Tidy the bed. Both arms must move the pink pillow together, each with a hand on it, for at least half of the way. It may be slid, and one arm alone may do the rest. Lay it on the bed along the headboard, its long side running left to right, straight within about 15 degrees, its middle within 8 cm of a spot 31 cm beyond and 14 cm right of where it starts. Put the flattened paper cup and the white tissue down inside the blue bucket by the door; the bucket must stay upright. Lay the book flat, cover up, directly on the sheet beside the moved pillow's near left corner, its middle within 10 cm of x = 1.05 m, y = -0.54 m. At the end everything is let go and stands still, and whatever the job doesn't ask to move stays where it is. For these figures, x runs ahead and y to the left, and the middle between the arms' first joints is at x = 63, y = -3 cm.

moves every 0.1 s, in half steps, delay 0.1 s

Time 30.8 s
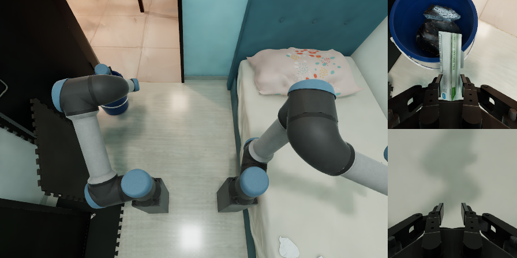C561 R698702302500600500553500415031 L356767477483593532588500547028

L333584637490494493490
L356608618491496494490
L374630602491496494490
L403650577492498496490
L428662557495498496490
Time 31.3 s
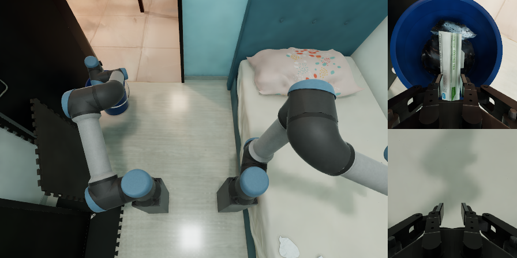C561 R698702302500600500553500415031 L332780498485595527587500549028

L452668536
L470670520
L482668509
L490666503
L496648498
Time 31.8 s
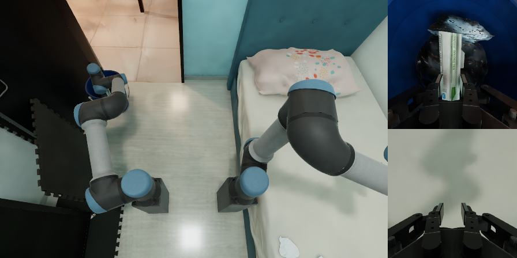C561 R698702302500600500553500415031 L325804505486596526587499550028

L499630496
L501594494
L501562494
L501538494
L499522496
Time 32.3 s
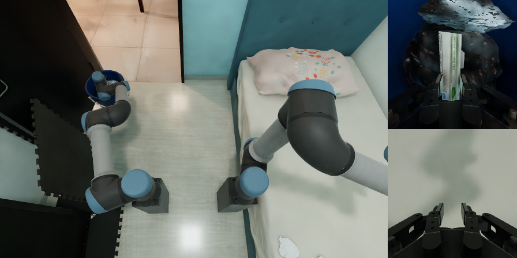C561 R698702302500600500553500415031 L324820505486596526587499550028

L500514497498500501522
L499508498498500501522
L500502500500500500522
L500498500500500500522
L501496502500500500514
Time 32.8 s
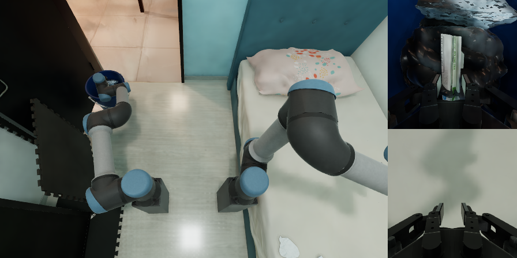C561 R698702302500600500553500415031 L324823504486596525587500550042

L501494502
L500494503
L500494503
L500494503
L501494502
L500496500
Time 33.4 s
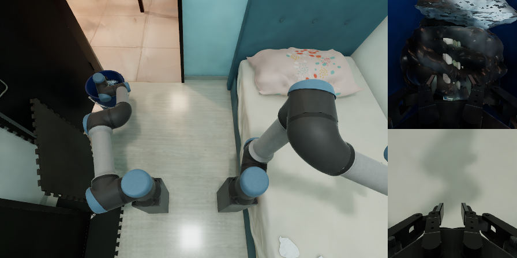C561 R698702302500600500553500415031 L324823504486596525587500550049

L500496500
L498496501
L500494503
L500496503
L500496503
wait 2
L501476502
L500458500
L500416500
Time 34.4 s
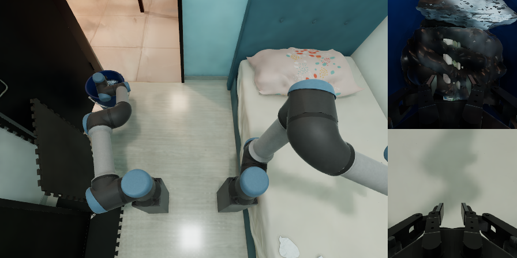C561 R698702302500600500553500415031 L324822504486596525587500550049

L502380499
L505350494
L510330490
L525320476
L539316466503500500500
